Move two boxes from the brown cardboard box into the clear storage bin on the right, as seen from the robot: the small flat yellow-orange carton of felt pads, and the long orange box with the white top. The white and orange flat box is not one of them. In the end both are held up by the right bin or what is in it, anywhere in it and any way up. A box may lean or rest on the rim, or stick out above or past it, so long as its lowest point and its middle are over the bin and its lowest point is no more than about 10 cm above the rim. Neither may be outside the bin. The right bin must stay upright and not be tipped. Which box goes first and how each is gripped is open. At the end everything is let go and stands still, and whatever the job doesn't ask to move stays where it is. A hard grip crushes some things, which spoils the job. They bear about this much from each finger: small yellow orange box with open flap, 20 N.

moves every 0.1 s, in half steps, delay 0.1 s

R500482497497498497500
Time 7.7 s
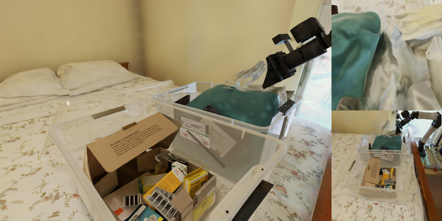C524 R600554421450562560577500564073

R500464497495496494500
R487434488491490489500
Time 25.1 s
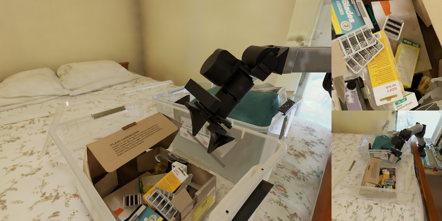C524 R521574353441581494457475587067

R497494503
hold
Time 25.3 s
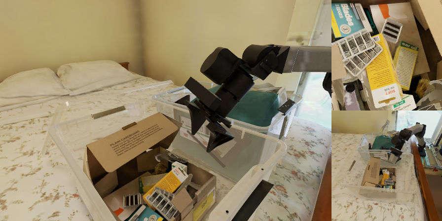C524 R520573353440580494457475587067

hold
hold
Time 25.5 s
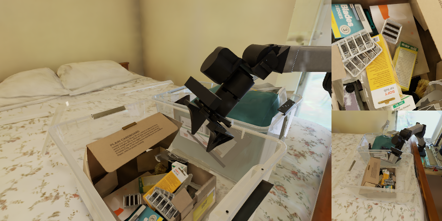C524 R520573353440580494457474587067

hold
R493516501503496500500
R486532502507490499500
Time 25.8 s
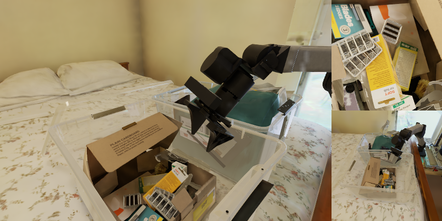C524 R520573353440580494457474587067

R474562504514482495500
R469594504521476490500
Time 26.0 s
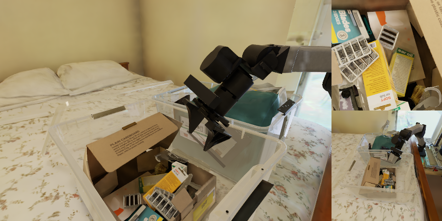C524 R518573353437578494456471585067

R463612503525472489500
R462608502527468492500
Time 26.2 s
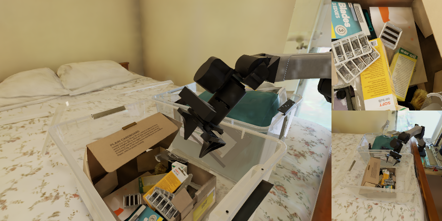C524 R515581354440579494450469581067

R462592502526470496500
R462584502524474497500
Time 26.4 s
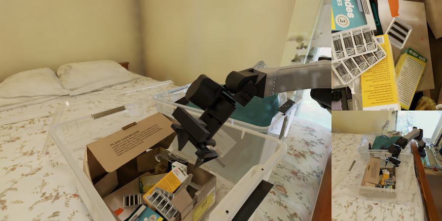C524 R511590354441581493443465575067

R467572502519482497500
R470562502514488498500
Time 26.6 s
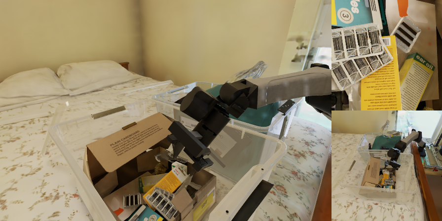C524 R508596354443582493438462569067

R474546501508494501500
R477536501507496502500
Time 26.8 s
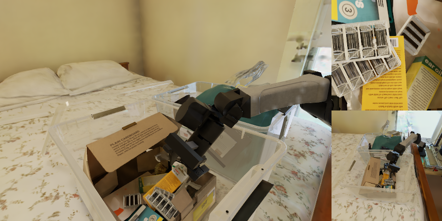C524 R506602353443582493435461566067

R482530500
R483532502
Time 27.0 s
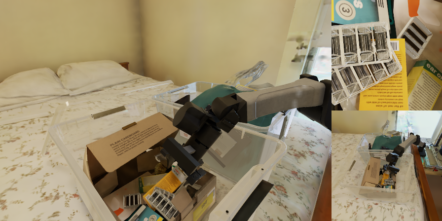C524 R504604353443582493435460565067

R490524501
R496516501
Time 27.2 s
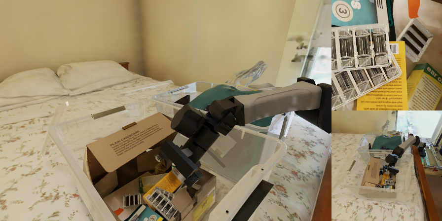C524 R502606353443582493435460564067

R498508501
R498504501
